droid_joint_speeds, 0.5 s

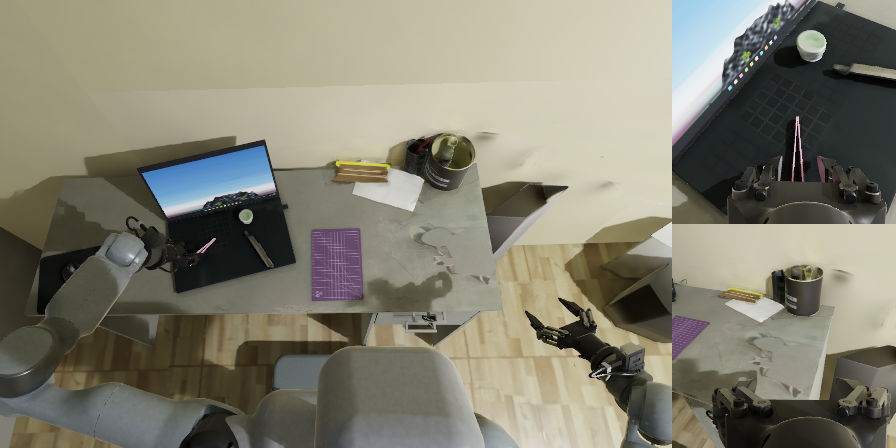R joints 41 -56 -65 123 55 -34 -52, 288 -462 233, 75 29 -60, 35 -94 -2, 89. L joints 124 19 -60 -83 -68 16 33, 498 430 29, 38 -35 -86, -67 -74 1, 42. Camera 47 17 1242, 41 1 -91, 1 -100 -1

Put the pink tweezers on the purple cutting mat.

[0.00, 0.00, 0.00, 0.00, 0.00, 0.00, 0.00, 0.00, 0.05, 0.03, -0.01, 0.02, -0.03, -0.02, -0.02, 0.53]
